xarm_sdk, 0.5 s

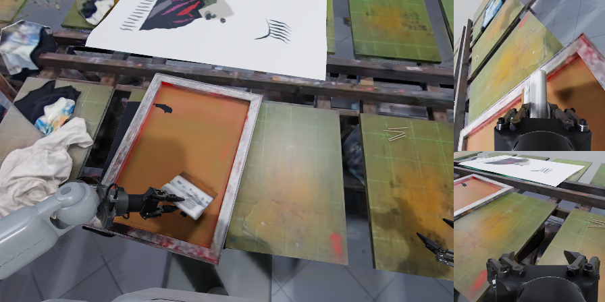R 294 -565 197, 70 40 -59, 50 -87 0, 89. L 310 128 108, 22 -74 -63, -68 35 -65, 31. Camera 136 -36 896, 42 4 -91, 10 -100 0
right.set_servo_cartesian([294.2, -565.1, 197.1, -179.7, -54.0, 29.6])
right.set_gripper_position(850)
left.set_servo_cartesian([310.1, 127.6, 108.3, -134.5, -25.3, -141.0])
left.set_gripper_position(296)

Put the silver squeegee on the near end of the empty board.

left.set_servo_cartesian([307.1, 19.1, 112.8, -131.4, -24.1, -162.2])
left.set_gripper_position(0)
